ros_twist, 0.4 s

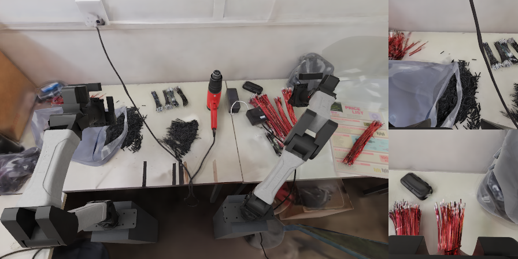R 472 -552 89, 74 11 -66, 9 -99 -7, 17. L 331 270 216, 71 0 -70, 1 -100 1, 74. Camera -109 -43 877, 50 -3 -87, -6 -100 1

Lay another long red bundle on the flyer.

right_twist: {linear: {x: -0.077, y: -0.124, z: 0.001}, angular: {x: -0.06, y: -0.03, z: -0.41}}
right_gripper: {position: 0.000}
left_twist: {linear: {x: 0.000, y: 0.000, z: 0.000}, angular: {x: 0.00, y: 0.00, z: 0.00}}
left_gripper: {position: 0.074}
